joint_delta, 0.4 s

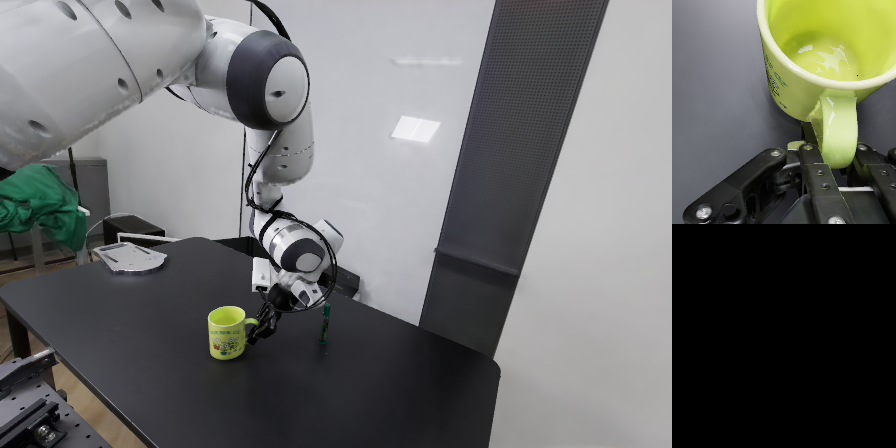R joints -10 53 13 -102 17 134 34, 532 95 38, -32 38 -87, 76 66 0, 18. Camera -14 -370 573, 85 43 -29, 48 -87 13

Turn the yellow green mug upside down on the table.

R610290417243472713627482
